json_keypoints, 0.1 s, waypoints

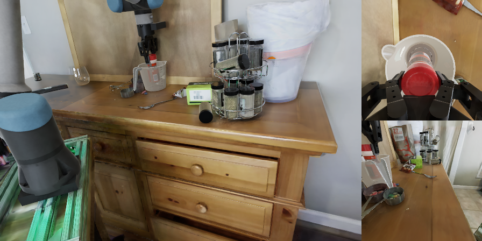R 416 453 142, 0 0 -100, -67 -75 0, 49. Camera 221 -595 346, 25 85 -45, 94 -33 -10
{"arm": {"points": [415.4, 453.3, 261.6, 438.6, 478.9, 141.7, 392.8, 427.8, 141.5]}}

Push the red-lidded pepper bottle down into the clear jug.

{"arm": {"points": [416.3, 453.1, 245.2, 425.0, 463.5, 125.1, 405.6, 441.9, 125.4]}}
